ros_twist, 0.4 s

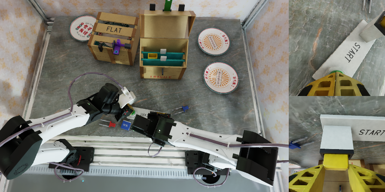R 178 -87 83, 55 -8 -83, 12 99 -1, 33. L 209 46 45, 15 -65 -74, -80 -53 30, 0. Camera 10 -29 844, 32 2 -95, 3 -100 -1

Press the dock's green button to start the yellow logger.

right_twist: {linear: {x: 0.000, y: 0.000, z: 0.000}, angular: {x: 0.00, y: 0.00, z: 0.00}}
right_gripper: {position: 0.000}
left_twist: {linear: {x: 0.001, y: -0.001, z: 0.000}, angular: {x: 0.00, y: -0.01, z: 0.00}}
left_gripper: {position: 0.000}
